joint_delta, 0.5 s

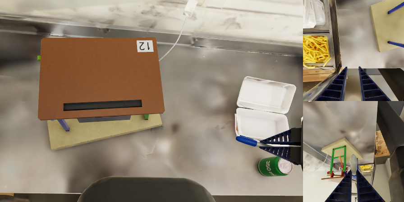R joints 49 -88 -71 -105 -139 91 19, 236 -340 328, 13 56 -82, -97 23 1, 12. L joints -84 115 -59 -113 112 90 63, 299 387 308, 17 1 -99, 0 -100 -1, 27. Camera 142 10 878, 32 -13 -94, 1 -99 14

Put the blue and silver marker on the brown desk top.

R487356551574448436478488 L500500500500500500500501
